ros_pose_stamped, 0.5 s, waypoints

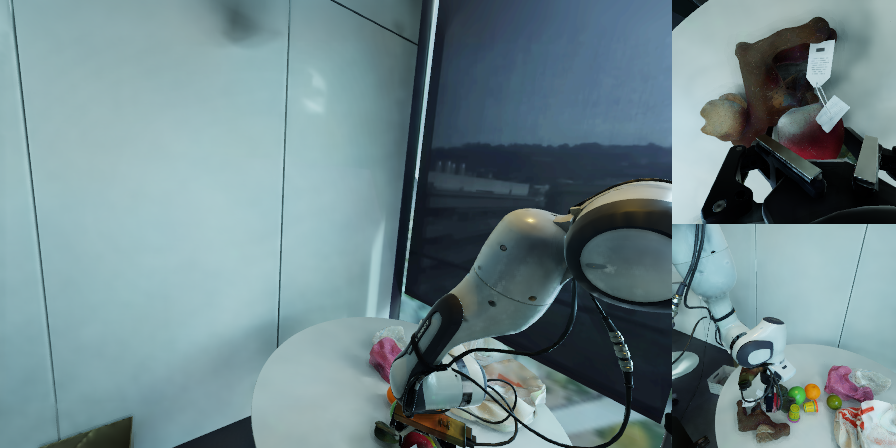R 460 126 66, 0 0 -100, 69 73 0, 89. Camera -5 544 702, 94 -32 -15, -31 -95 8
pose: {position: {x: 0.4604, y: 0.1260, z: 0.0662}, orientation: {x: -0.369, y: -0.930, z: -0.001, w: 0.001}}
gripper: {position: 0.0888}

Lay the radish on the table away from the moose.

pose: {position: {x: 0.4648, y: 0.1251, z: 0.0554}, orientation: {x: -0.357, y: -0.934, z: 0.003, w: 0.001}}
gripper: {position: 0.0448}
